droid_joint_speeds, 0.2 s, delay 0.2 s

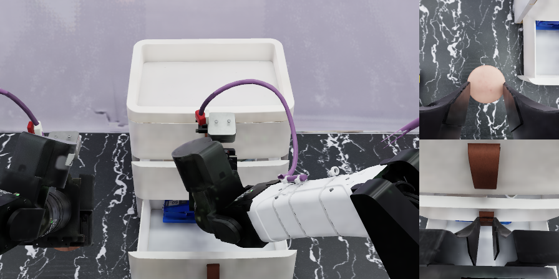R joints 45 114 74 12 40 19, 443 -4 120, 94 2 -35, 2 -100 0, 19. L joints -22 73 48 -19 -17 -15, 329 214 132, 76 0 -65, 0 -100 0, 53. Camera -241 5 737, 80 -1 -60, 0 -100 1

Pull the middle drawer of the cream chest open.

[0.41, -0.37, -0.36, -0.29, 0.32, 0.34, 0.86, 0.00, 0.00, 0.00, 0.00, 0.00, 0.00, 0.48]
